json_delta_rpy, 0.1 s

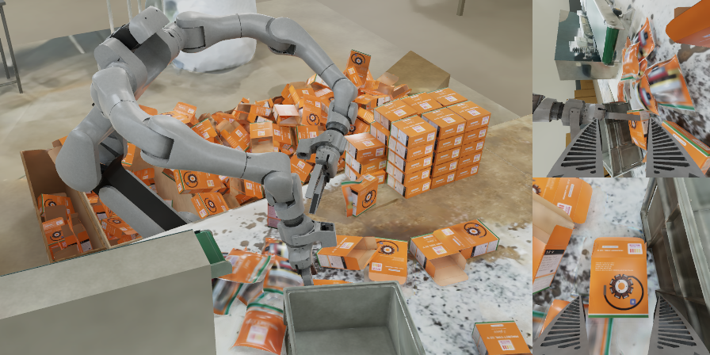R 602 -257 63, 24 7 -97, 30 -95 1, 119. L 526 -44 185, -1 -91 -42, 2 42 -91, 80. Camera 908 -1462 1270, -28 78 -56, 94 34 0

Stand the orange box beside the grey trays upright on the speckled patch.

{"right": {"position": {"x": 0.4, "y": 0.6, "z": -1.0}, "grip": 1.00}, "left": {"grip": 0.68}}
